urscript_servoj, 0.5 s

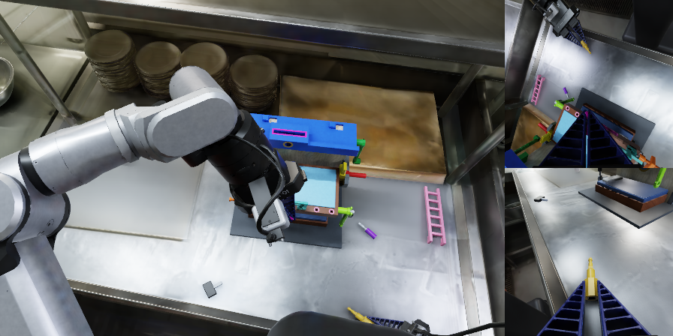R joints 30 -76 9 -127 43 -25 -11, 240 -178 16, 43 79 -44, 88 -48 1, 18. L joints -112 68 -78 -93 -41 -74 16, 349 32 265, -17 -53 -83, -41 80 -43, 4. Camera 95 54 851, 50 10 -86, 19 -98 0
servoj([0.5320, -1.3224, 0.1545, -2.2234, 0.7540, -0.4317, -0.1863]) # right
rq_move(212) # right
servoj([-1.9629, 1.1949, -1.3690, -1.6201, -0.7238, -1.2957, 0.2872]) # left
rq_move(244) # left

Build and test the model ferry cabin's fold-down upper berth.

rq_move(255) # right
servoj([-1.7596, 1.1980, -1.3216, -1.2455, -0.2748, -1.2280, -0.0220]) # left
rq_move(255) # left
